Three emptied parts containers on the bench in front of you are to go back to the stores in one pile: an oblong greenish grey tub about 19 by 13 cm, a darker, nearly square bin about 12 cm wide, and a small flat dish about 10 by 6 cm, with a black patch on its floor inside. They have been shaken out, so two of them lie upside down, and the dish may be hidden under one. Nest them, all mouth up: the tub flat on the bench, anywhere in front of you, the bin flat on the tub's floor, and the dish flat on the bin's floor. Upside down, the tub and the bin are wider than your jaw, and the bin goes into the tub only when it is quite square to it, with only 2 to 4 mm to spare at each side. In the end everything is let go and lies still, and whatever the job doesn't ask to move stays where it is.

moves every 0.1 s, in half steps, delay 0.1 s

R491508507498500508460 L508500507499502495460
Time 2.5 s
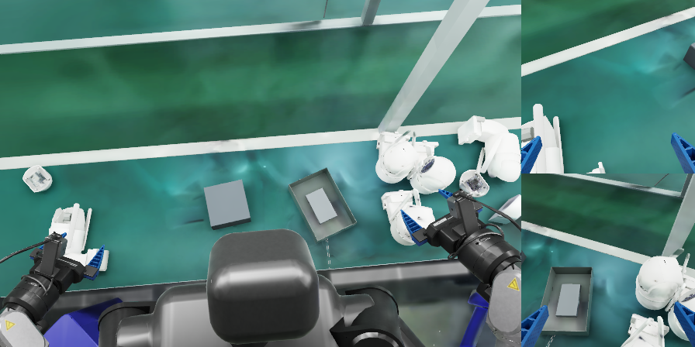C571 R593744321461557572588501548101e602721211 L388774302522558578596503471101e413751202

R481516512497502517460 L516500512499502490460
R452538530493502535460 L537498527499504478460e471478499
R428556543489502549460 L553500536496508467460e457472505
R407564549482498554460 L570508542490512462460
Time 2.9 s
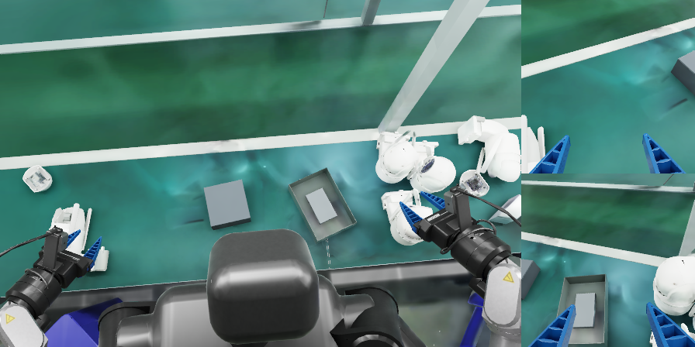C571 R584751326450551570586523545041e604725216 L395774307533555577594488468041e409749205

R397564550480494553460 L582508554489512456460
R385566548477488547475 L592508557486516454475e450496552
R377568545473486545492 L592512553482516456493e447492557
R376562540472482535500 L593520547476518462500
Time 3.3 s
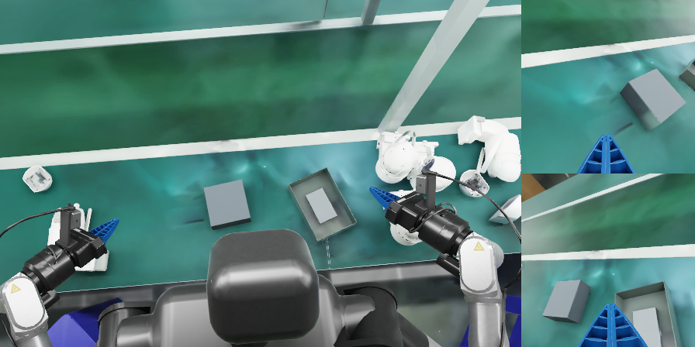C571 R566763335433542561572555542000e607732228 L410775316554549569584460463000e401748212

R377556534473478526500 L597522544475518464500
R374556527473474519500 L593524539471518471500
R369560524472474516500 L590530533468518476500e465492582
R371560516473472507500 L587538529462518482500e465486589
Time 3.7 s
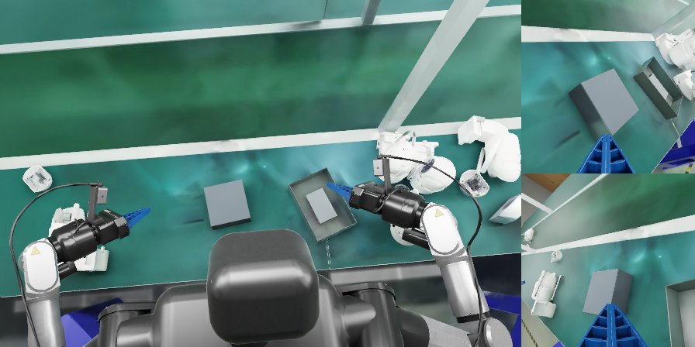C571 R541775341418539541554575537000e608739248 L428780325572546552567434466000e394749228

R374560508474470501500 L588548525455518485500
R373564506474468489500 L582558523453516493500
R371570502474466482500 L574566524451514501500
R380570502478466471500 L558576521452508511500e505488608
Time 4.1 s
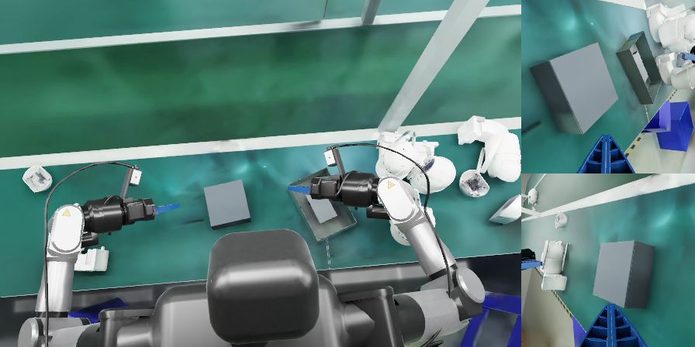C571 R516790342413548514550581531000e601745272 L445791329581552528558420484000e391748247

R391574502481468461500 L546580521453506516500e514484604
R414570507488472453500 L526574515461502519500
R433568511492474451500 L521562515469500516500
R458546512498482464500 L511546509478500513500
